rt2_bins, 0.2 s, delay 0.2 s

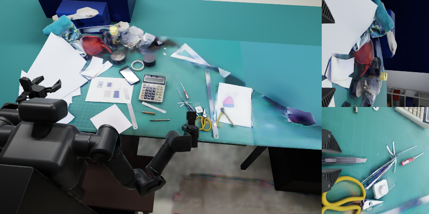R 323 -600 25, 64 5 -76, 9 -100 0, 30. L 481 223 200, 95 -17 -28, -16 -99 3, 108. Camera -351 -492 1257, 54 5 -84, 9 -100 0

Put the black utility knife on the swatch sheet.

0 128 128 127 128 128 128 188 128 128 128 128 128 128 0
